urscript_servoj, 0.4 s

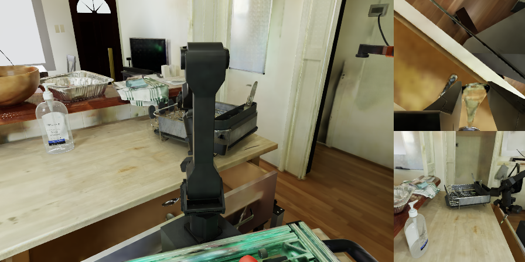R joints -30 91 47 -58 10 113, 150 -121 38, -27 -5 -96, -61 78 13, 18. Camera -337 258 451, 75 -54 -39, -58 -81 0
servoj([-0.5188, 1.5847, 0.8172, -1.0201, 0.1823, 1.9688])
rq_move(201)

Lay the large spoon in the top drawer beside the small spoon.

servoj([-0.4082, 1.6150, 0.6548, -0.7509, 0.1037, 2.3916])
rq_move(255)
